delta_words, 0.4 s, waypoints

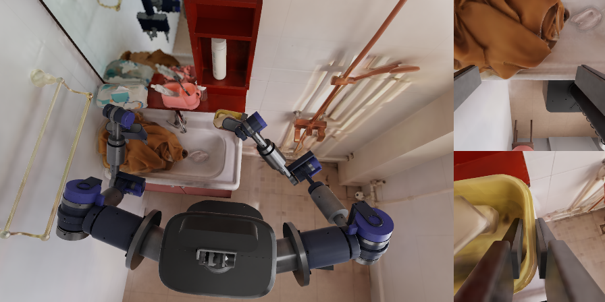R 84 1086 520, 7 84 53, 95 10 -29, 10. L -439 1175 459, 1 100 -2, 100 -1 -8, 90. Camera 1198, 1 94 33, 100 -1 0

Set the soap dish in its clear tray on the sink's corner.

R left 35 down 152 away 10 ccw 5 tipleft 1 close 4 L up 2 away 2 tipaway 0
